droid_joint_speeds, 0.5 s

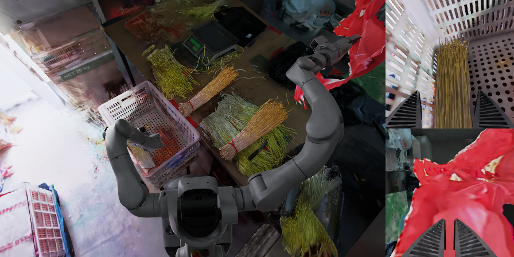R joints 102 -45 -163 -79 65 -62 -22, 635 -766 544, 50 -87 -4, -2 -5 100, 15. L joints -50 24 162 -108 -163 -39 52, 512 397 -150, 37 54 -75, 52 -79 -32, 101. Camera -95 23 1179, 46 -2 -89, -6 -100 -1

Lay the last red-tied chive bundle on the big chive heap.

[0.00, 0.00, 0.00, 0.00, 0.00, 0.00, 0.00, 0.89, 0.00, 0.01, 0.03, -0.03, -0.01, -0.03, 0.00, 0.15]
